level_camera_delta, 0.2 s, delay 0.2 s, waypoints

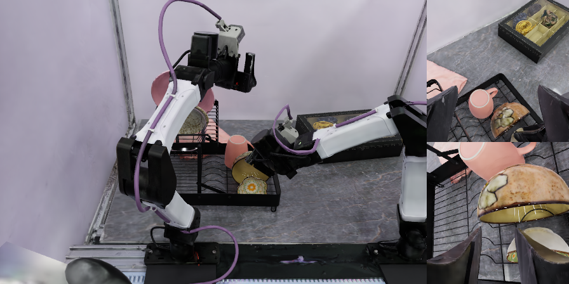R 128 644 872, -18 41 89, 82 57 -9, 36. L 74 388 918, 58 18 79, 81 -2 -59, 84. Camera 790, 0 55 83, 100 0 0

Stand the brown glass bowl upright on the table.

R475498505502506513499 L500500500
